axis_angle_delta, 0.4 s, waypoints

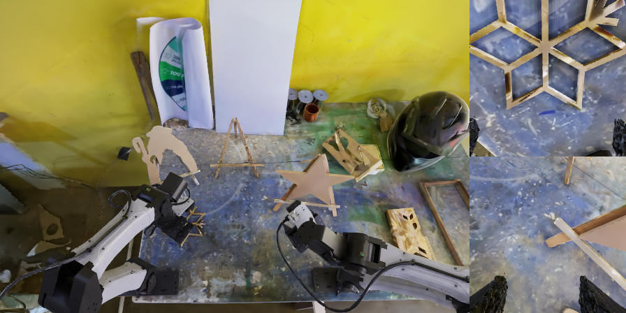R 151 -140 139, 65 37 -67, 60 -79 14, 53. L 155 231 72, 0 -1 -100, -55 -84 1, 94. Camera -101 25 955, 51 0 -86, -2 -100 -1

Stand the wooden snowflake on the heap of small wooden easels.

right gripper: 5.4
left position: 1.1 -0.4 -3.2; rotation: -0.37 -0.93 -0.02 2.8
